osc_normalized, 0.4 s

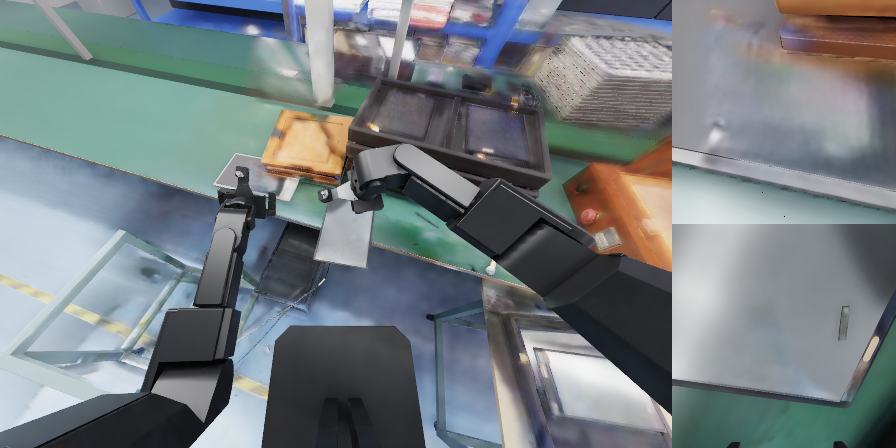R 547 -38 120, 27 1 -96, 95 17 27, 29. L 610 272 76, 85 9 -51, 2 -99 -16, 99. Base. Camera 217 24 581, 50 1 -87, 0 -100 0

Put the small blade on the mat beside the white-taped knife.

[0.000, 0.000, 0.000, 0.000, 0.000, 0.000, 0.41, 0.000, 0.000, 0.000, 0.000, 0.000, 0.000, -0.98, 0.121, -0.009, 0.009]
